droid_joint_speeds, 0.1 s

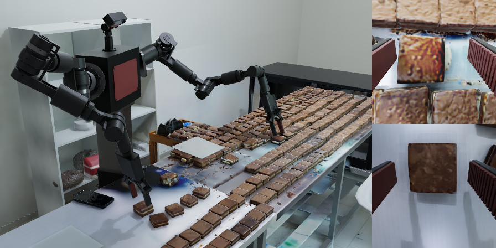R joints 12 -9 -39 -111 106 44 -42, 324 -486 55, 11 24 -96, 91 -42 0, 73. L joints 36 74 -98 -57 -32 81 3, 719 393 54, 40 -31 -86, -35 -92 17, 75. Camera 940 -1674 846, -32 88 -34, 94 34 0

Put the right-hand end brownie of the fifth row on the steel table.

[0.00, 0.00, 0.00, 0.00, 0.00, 0.00, 0.00, 0.13, 0.05, 0.03, 0.05, -0.09, 0.08, -0.01, -0.08, 0.14]
